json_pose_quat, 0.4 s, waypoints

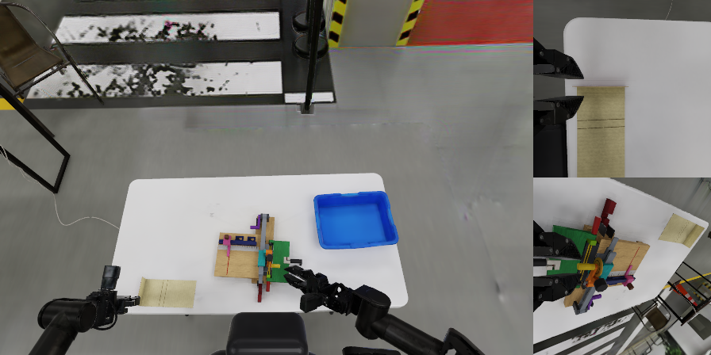R 333 -79 132, 48 70 -53, 78 -7 62, 20. L 243 495 90, 26 -1 -96, -3 -100 0, 25. Camera 55 -30 1339, 49 2 -87, 1 -100 -2
{"right": {"position": [0.333, -0.079, 0.132], "rotation": [0.036, -0.550, -0.681, -0.482], "gripper": 0.020}, "left": {"position": [0.243, 0.495, 0.090], "rotation": [0.004, 0.991, -0.013, 0.132], "gripper": 0.025}}

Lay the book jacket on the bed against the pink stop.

{"right": {"rotation": [0.035, -0.551, -0.681, -0.482]}, "left": {"position": [0.257, 0.496, 0.031], "rotation": [0.002, 0.991, -0.013, 0.132], "gripper": 0.026}}
